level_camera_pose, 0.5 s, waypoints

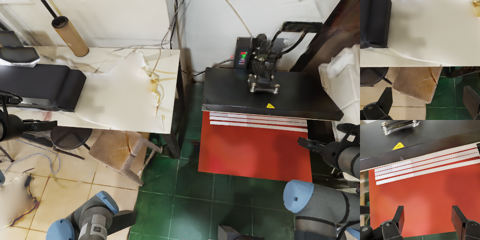R 405 699 184, -6 86 51, 94 22 -25, 60. L -521 608 251, 7 89 45, 99 -3 -10, 87. Camera 1183, -7 92 38, 100 7 0
R601675296494586551594522475060 L370652313507589545599497490087

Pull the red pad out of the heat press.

R626707310479580556583545466020
